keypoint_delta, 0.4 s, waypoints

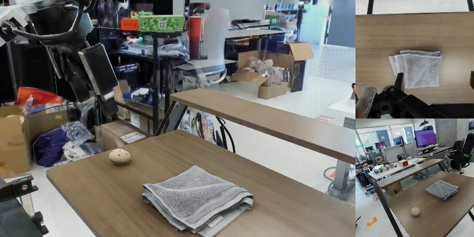R -126 153 475, 23 96 18, -63 1 77, 89. Camera 395, 0 34 94, 100 0 0

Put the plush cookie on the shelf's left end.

R435582621538480554520476537
